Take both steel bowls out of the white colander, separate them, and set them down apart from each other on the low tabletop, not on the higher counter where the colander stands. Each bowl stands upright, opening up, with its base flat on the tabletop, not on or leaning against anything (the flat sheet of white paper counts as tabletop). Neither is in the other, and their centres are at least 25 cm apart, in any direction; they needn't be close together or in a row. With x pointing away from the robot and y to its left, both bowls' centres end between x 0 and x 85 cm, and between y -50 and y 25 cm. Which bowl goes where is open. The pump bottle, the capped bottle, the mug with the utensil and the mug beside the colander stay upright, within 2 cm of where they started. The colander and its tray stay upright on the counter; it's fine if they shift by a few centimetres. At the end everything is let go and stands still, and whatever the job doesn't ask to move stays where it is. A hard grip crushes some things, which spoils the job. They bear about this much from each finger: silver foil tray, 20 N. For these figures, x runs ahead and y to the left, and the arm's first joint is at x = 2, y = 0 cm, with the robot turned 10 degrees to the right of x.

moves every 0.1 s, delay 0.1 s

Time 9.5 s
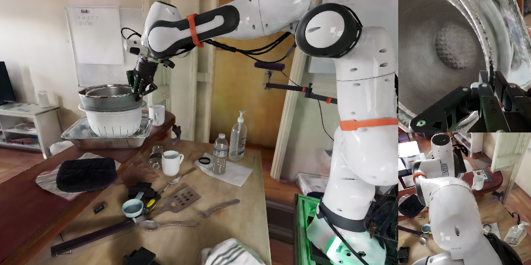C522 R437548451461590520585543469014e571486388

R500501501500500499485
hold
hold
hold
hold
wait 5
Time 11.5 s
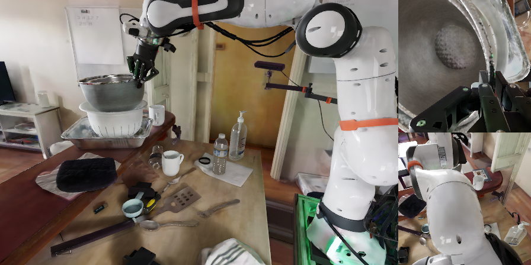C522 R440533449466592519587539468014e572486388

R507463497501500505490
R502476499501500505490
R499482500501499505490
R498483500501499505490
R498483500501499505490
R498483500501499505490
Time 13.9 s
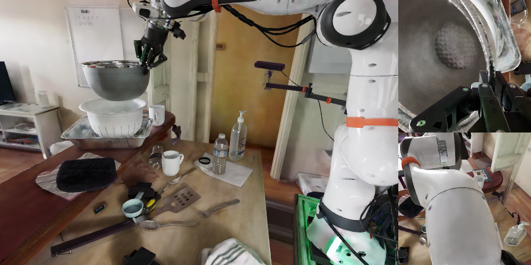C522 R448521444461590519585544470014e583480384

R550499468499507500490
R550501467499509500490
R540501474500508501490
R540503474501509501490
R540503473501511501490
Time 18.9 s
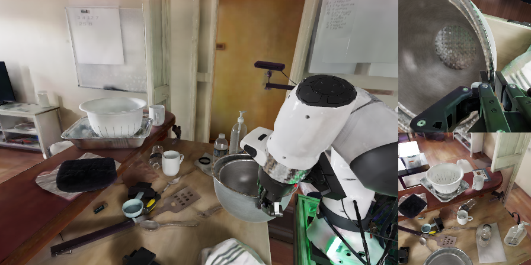C522 R542591355502591542498542409014e652489348

R516529501503503500490
R513526501503503499490
R510522501502502499490
R508519500502502499490
R507516501502503498490
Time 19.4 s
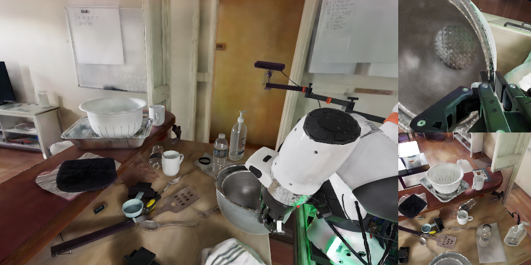C522 R545602354500590543498543410014e650488348

R507513502502503498490
R506511503502503498490
R505509503502503498490
R505509504502503498490
R505508504502503499490
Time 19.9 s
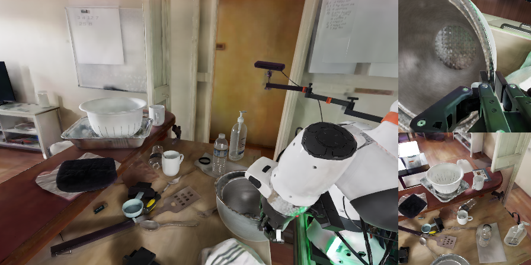C522 R545608354500591542498542409014e646486347

R505507504503503499490
R506505505503503499490
R506504505503503498490
R507502506502503498490
R507502506502503498490e498500497
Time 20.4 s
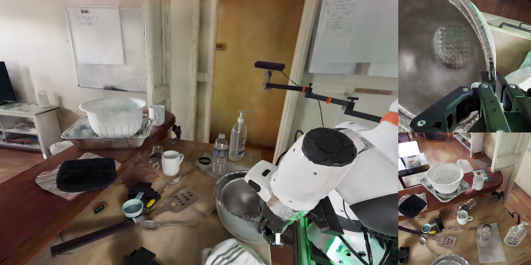C522 R545609353500590543498543410014e644486346

R507502506502503498490
R507502506502503498490
R506501505502503498490
R506500503502503498490
R506500502501502498490
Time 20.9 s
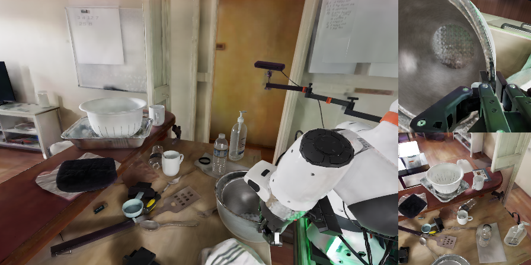C522 R545610354500590543497543410013e644486346

R505499501
R504499501
R503499500
R502499500
hold
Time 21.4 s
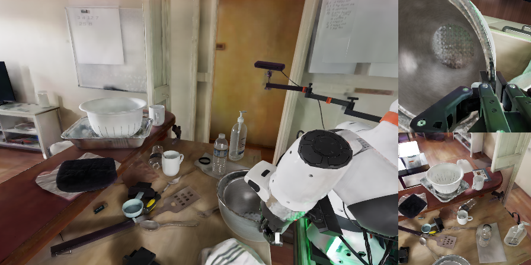C522 R546610355502590544496544410013e644486346

hold
hold
hold
hold
R499499499500500500514
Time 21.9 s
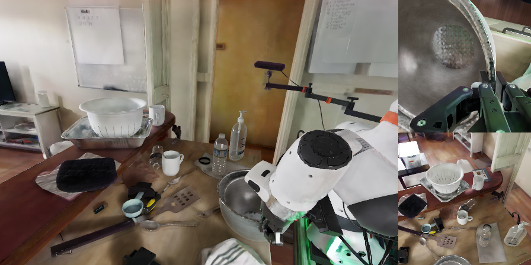C522 R547610355503590544496544410013e644486346

R499499499500500500511
R499499499500500500511
R497499498
R497500498
R497500499
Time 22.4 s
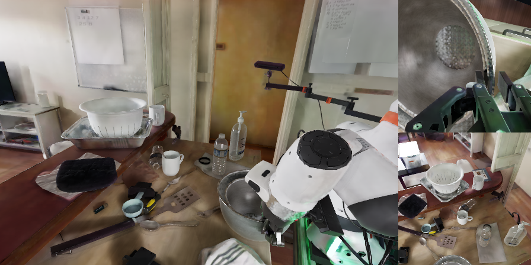C522 R547610355504589545496545411024e644486346

R498500499
R498500500
R498500500
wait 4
R498488494
R498476488
R498459486498497500500
R499446487497494499500
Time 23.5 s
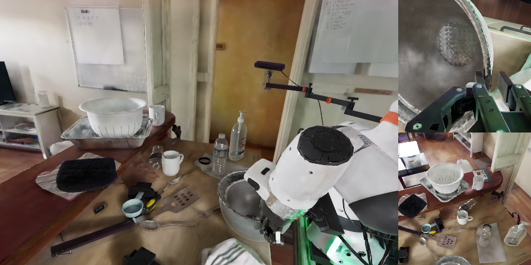C522 R546607353503590543495544410024e645486347

R498452506493489497500
R497464526490485496500
R500480530492487496500
R502493538490486495500
R503501541489484494500
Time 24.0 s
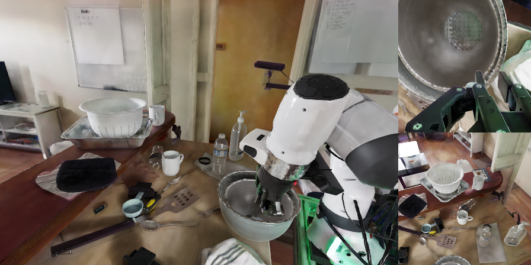C522 R542592356500594534506534406024e653489352

R503504531491487496500
R500506534489485497500
R498506537488483497500
R499505530491486498500
R498506535490486497500
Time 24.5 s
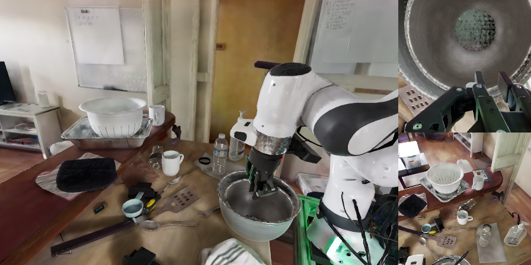C522 R540592368501598520523520405024e653488356

R497506537489484496500
R497507530491487497500
R496508533489486496500
R494508536487484495500
R495507528490487496500
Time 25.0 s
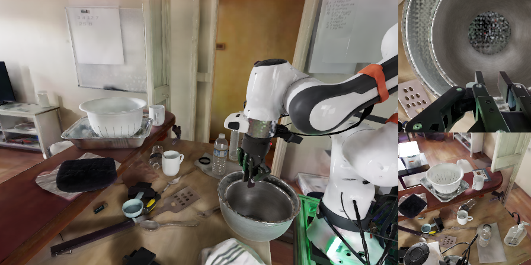C522 R539592381501600508538507408024e650485359

R492506532489486495500
R491506532489485495500
R492506529490486495500
R493506528492489496500
R494506524494492496500
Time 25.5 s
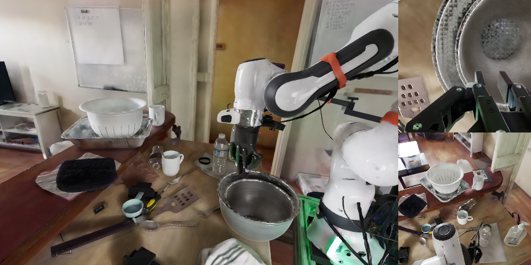C522 R537593393504600496552494415024e641480364

R496505520495493496500
R497504517496494497500
R498504514497495497500
R499503512497496497500
R500503510498496497500
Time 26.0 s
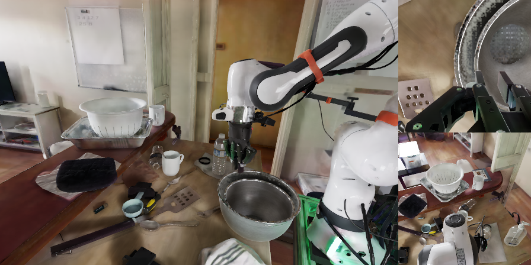C522 R535594400506599492556490418024e633477367

R501503509498496497500
R501503509498496497500
R502503507498496497500
R503502505498497497500
R503502502498497497500
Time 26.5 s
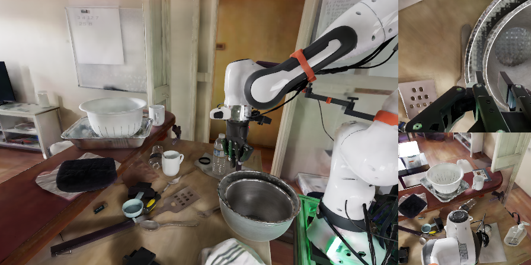C522 R534594404506599491557489419024e630476369

R504502500498497498500
R504502499498497498500
R505502499498497498500
R504501499498498498500
R502501499
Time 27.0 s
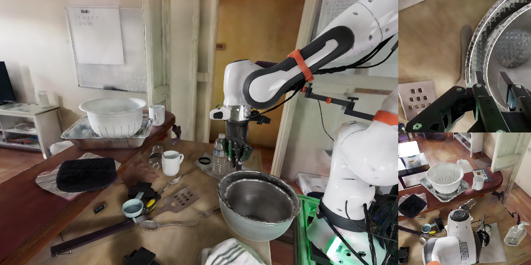C522 R535595404508599490559487420024e629476369

hold
hold
hold
hold
hold
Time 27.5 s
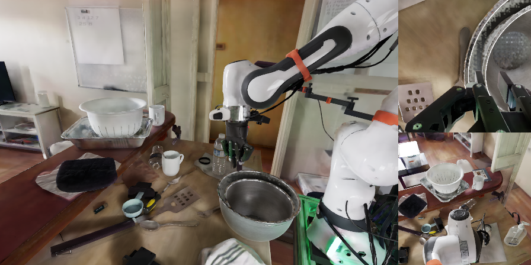C522 R535595404509599489559486421024e628476370

hold
R499502498500500500494
R499505497500500500494
R498507496
R497509496
R496510495
R495510494
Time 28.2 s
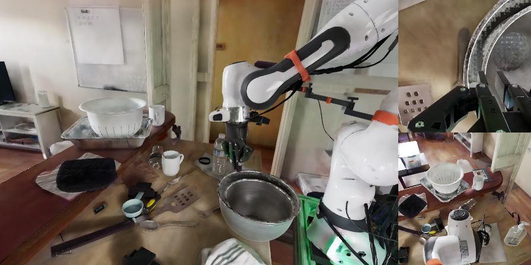C522 R535596404510599489559485421018e627475370

R494511494
R493512493
R493512493
R494513492
R494514492501501503500
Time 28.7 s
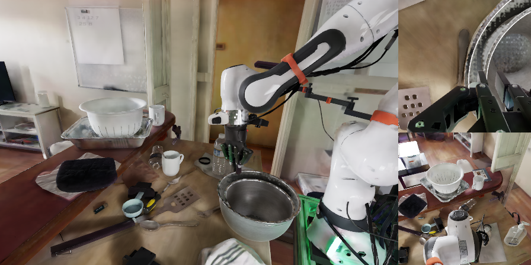C522 R535598404511599489559484421018e624475371

R495514491500501503500
R496514491500501503500
R496514491500501503500
R496513491500500503500
R496513491500500503500
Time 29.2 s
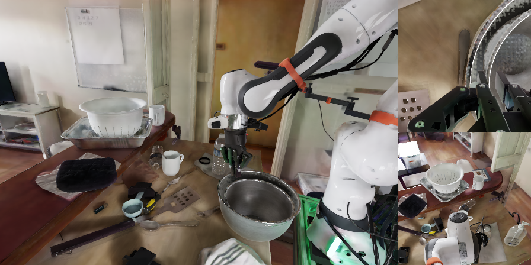C522 R535602404512599489559484421018e622475371

R496514491500500503500
R495513491500500503500
R496513491500500503500
R496514491500500503500
R496513491500501503500
